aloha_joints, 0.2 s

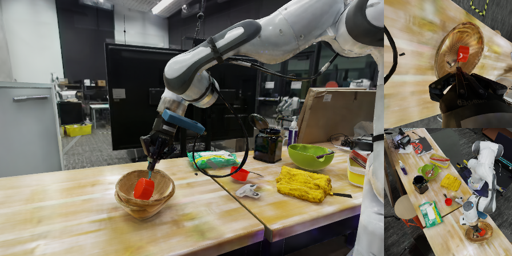R joints 17 4 13 -119 27 130 13, 488 360 120, -2 40 -92, -1 92 40, 3. Camera -55 590 352, 80 -57 -19, -58 -82 1
[0.296, 0.062, 0.233, -2.068, 0.465, 2.270, 0.236, 0.03]

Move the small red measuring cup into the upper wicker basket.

[0.300, 0.056, 0.238, -2.115, 0.477, 2.320, 0.212, 0.01]
